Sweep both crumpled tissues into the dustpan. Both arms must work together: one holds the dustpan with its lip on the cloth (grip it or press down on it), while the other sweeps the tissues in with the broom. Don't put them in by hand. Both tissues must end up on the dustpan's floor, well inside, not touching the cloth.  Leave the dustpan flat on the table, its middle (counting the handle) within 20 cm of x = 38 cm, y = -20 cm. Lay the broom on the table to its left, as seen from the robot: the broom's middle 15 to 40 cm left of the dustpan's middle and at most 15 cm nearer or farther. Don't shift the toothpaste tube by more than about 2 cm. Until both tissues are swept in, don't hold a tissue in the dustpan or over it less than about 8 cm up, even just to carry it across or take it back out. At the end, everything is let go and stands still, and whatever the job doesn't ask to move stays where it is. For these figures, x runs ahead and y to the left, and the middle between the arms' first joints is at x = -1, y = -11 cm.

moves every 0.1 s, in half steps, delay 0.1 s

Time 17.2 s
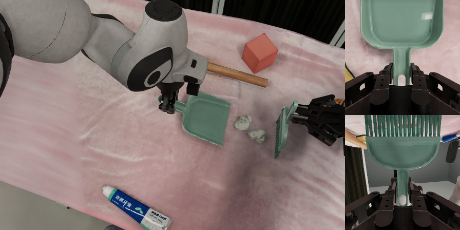C562 R569674340403503522478495403019e590585257 L499699360505600497473499404028e436561296

R515502524512506504490 L509520514
R512502523510506505490 L509520514
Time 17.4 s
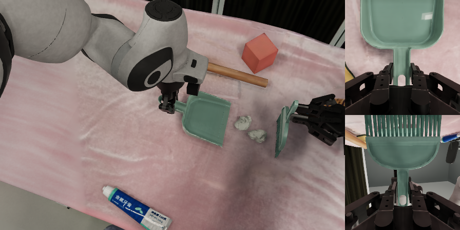C562 R570674341403503523477496403019e590585257 L499699361504600498474499404028e436561296

R510502518508506506490 L510520511
R506502511506504504490 L509516507
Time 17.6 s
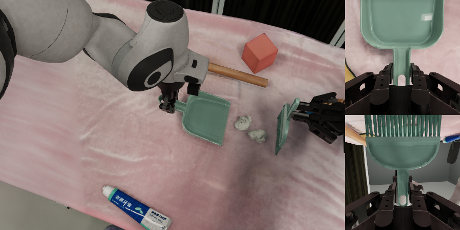C562 R570675343403502524476499403019e591587258 L499700361504600499474500403028e436562297

L506510506
R499496498 L501502504
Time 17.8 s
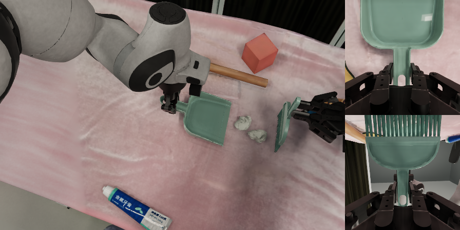C562 R571675344403500525475500403019e592588258 L500701362504600498475499403028e436563299

R497492497 L499496503
R497492497 L496494499
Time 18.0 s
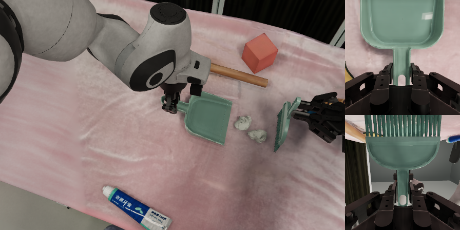C562 R571675344403499526474500403019e593588258 L500702362504600498475499403028e436564299

R497494497 L497494497
R499496496 L497496497
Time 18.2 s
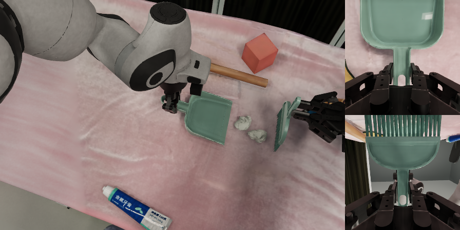C562 R571675344403499525475500403019e593588258 L500702363504600498475499403028e436564300

R499496496 L497496497
R499496496 L497496497
R499496496 L497496497
R499496498 L497496497
R499496498 L497496497
R499496496 L497496497
L497496497
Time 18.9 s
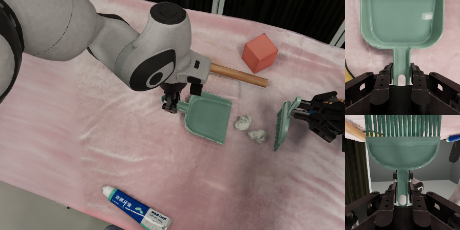C562 R571675344403499525475501403019e593588258 L500702363504600498475500403028e436564300

L497496497
R499502496 L497496497
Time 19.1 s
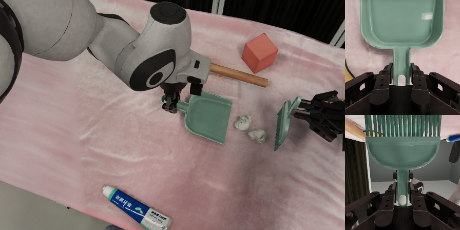C562 R571674344403499525475501403019e592588258 L500702363504600499475500403028e436564299

R498502494 L496496495
R496504495 L496498495
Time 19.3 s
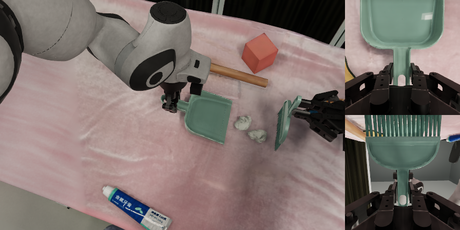C562 R571674344403499525475501403019e592588258 L500702363504600499475500403028e436563299

R499502496 L498500494
hold
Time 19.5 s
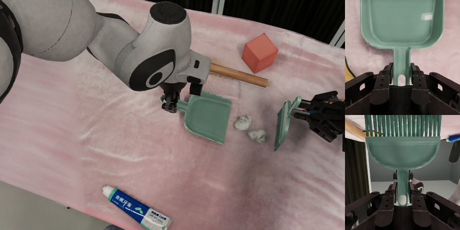C562 R571674344403499525475501403019e592588258 L500701362504600499475500403028e436563299

hold
hold
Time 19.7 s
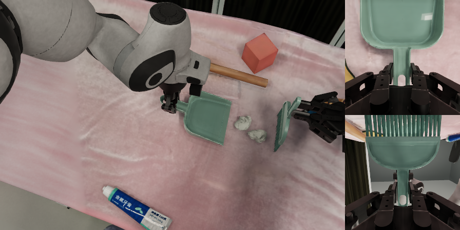C562 R571675343403499525475500403019e592588258 L500701362504600499475500403028e436563299

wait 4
R494504502
R491504503 L501502502
R469504509 L500506500
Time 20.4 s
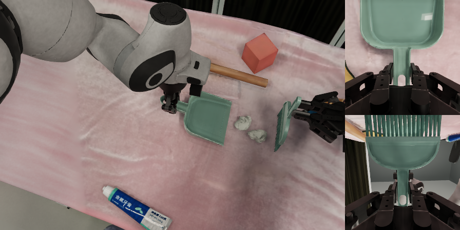C562 R571674343403499525475500403019e592587258 L500701362504600499475500403028e436563299

R450504516 L498508501
R427502522 L498510501
